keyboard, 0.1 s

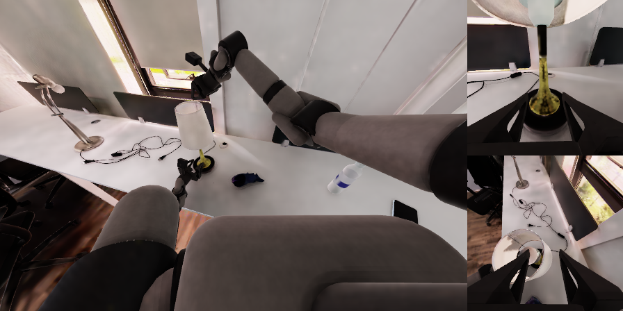R -150 216 563, -67 65 36, 48 1 88, 52. L -203 544 473, 38 1 93, 93 -1 -38, 60. Base. Camera 624, 0 72 70, 100 1 0

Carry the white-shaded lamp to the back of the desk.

R> a5 f6 w2 z2 L> d5 w10
